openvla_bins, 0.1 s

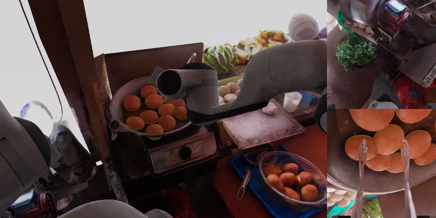R 56 -76 1067, 15 -1 99, -86 -49 12, 54. L -307 195 640, 1 74 68, 50 -59 64, 78. Camera 983, 0 -74 -67

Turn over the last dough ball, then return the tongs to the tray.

130 123 130 118 127 138 173 128 128 128 128 128 128 255
